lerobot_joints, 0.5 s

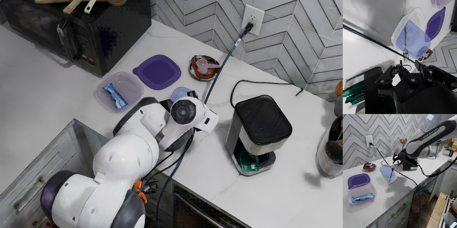R joints 1 -17 0 -150 23 169 33, 551 -9 125, 57 8 -82, 65 57 50, 49. Camera -156 -248 1237, 49 24 -84, 44 -90 0
{"j1.pos": 0.6, "j2.pos": -17.0, "j3.pos": -0.2, "j4.pos": -149.7, "j5.pos": 22.7, "j6.pos": 169.0, "j7.pos": 33.1, "grip.pos": 56}

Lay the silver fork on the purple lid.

{"j1.pos": 4.9, "j2.pos": -12.1, "j3.pos": -3.1, "j4.pos": -148.6, "j5.pos": 27.6, "j6.pos": 173.2, "j7.pos": 27.7, "grip.pos": 55}
